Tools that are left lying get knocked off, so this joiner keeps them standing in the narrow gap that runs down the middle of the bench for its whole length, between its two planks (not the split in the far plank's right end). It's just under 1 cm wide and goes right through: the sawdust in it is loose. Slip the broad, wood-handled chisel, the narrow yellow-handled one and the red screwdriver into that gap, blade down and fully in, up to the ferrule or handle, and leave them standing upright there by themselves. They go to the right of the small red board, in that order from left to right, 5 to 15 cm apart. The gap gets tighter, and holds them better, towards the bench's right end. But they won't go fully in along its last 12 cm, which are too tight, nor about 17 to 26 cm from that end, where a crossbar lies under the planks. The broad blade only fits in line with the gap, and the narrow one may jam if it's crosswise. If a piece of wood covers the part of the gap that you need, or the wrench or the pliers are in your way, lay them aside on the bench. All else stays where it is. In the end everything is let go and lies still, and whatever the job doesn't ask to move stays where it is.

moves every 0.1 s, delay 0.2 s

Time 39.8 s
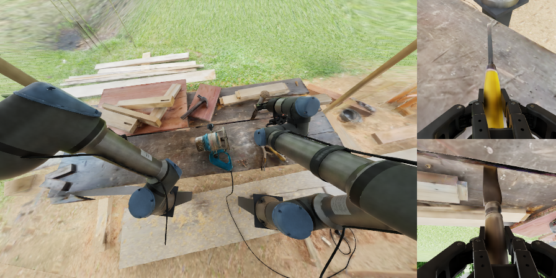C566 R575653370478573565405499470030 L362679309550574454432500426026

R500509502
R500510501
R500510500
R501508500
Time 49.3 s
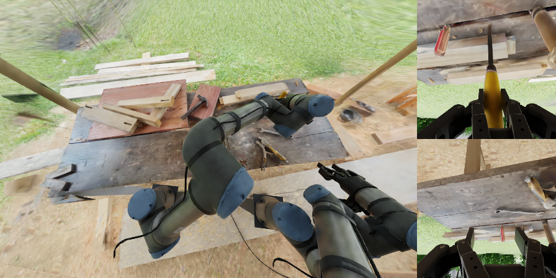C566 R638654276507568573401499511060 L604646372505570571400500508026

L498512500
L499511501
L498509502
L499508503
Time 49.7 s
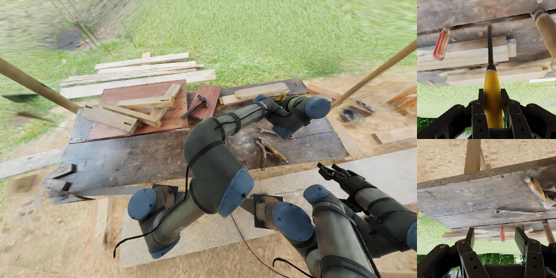C566 R638654276507568573401499511060 L604649372506570571400500508026

L499508503
L499510501
L499510500
L499507500
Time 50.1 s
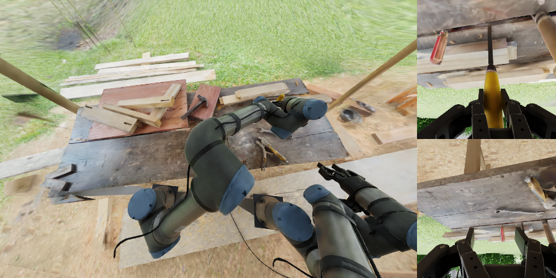C566 R638654276507568573401499511060 L604652373506570571400500508026

L499504500
hold
hold
hold
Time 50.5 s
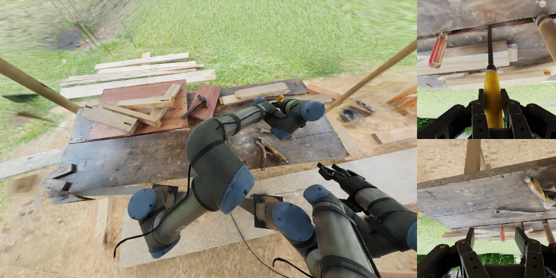C566 R638654276507568573401499511060 L604654373505570571400500508026

hold
L500511500500499499490
L500522499
L500534498501500500490
L500537498
L501539498502500501490
L501539498502500500490
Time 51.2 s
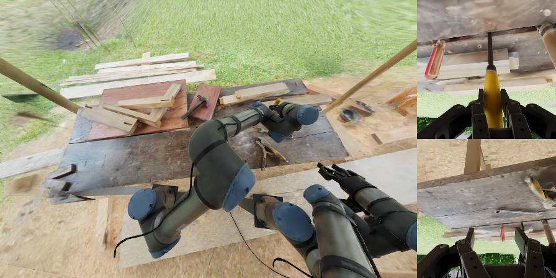C566 R638654276507568573401499511060 L603662373506570571400501507026

L500532498502500500490
L500524499502500500490
L500515499
L500511499
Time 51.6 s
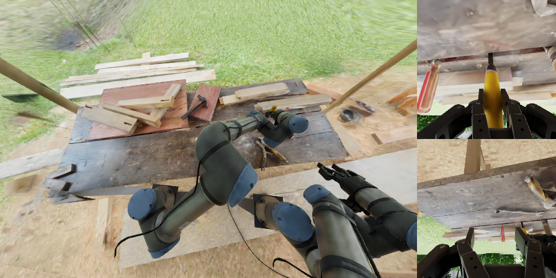C566 R638654276507568573401499511060 L604674373506568573400501507026

L500505499
L500503499
L500502499
hold
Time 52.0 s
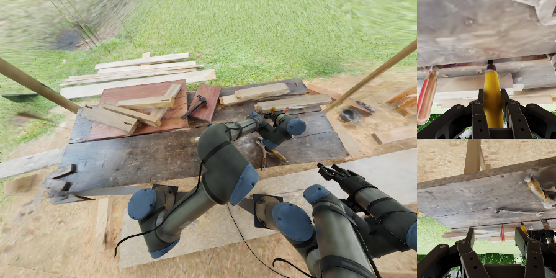C566 R638654276507568573401499511060 L604678373506567574400500507026

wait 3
L500502499
L500503499
L500502499
hold
L500501500500500501523
L500501500500500501523
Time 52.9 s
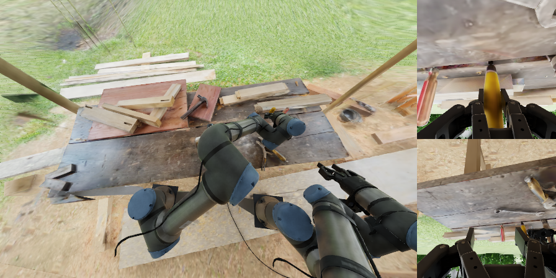C566 R638654276507568573401499511060 L603679372505567574400500507026

L500501500500500500523
L500499500500500499516
hold
L500497501
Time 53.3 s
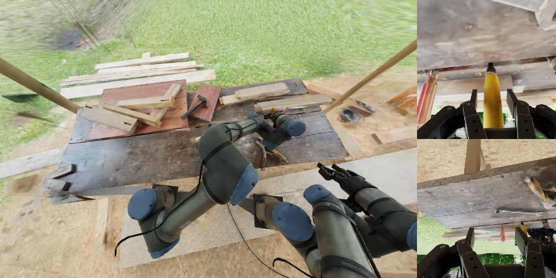C566 R638654276507568573401499511060 L604679372505567574400499507045

L500491490
L501486479
L501480466
L502479463
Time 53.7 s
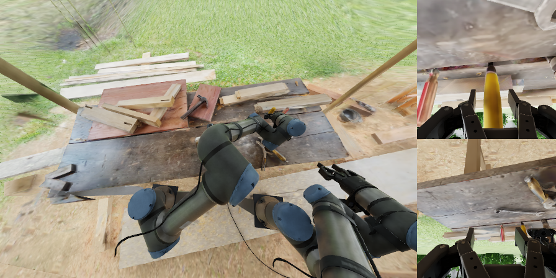C566 R638654276507568573401499511060 L603678370505567574400500507049

L501467463
L502457465
L501458475
L501467484
